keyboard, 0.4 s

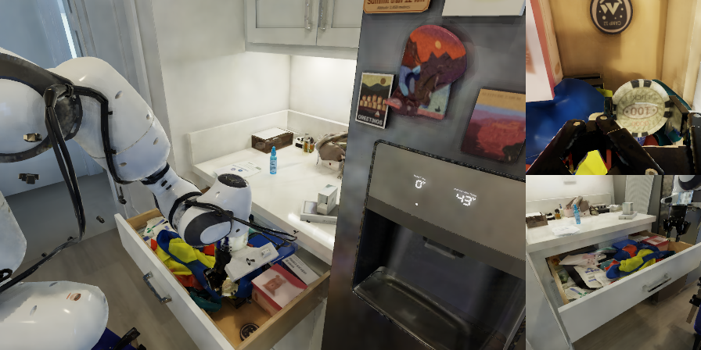R -96 640 596, -9 99 6, -77 -3 -64, 54. Camera 581, 0 45 89, 100 0 0

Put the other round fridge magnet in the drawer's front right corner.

> f70 x40
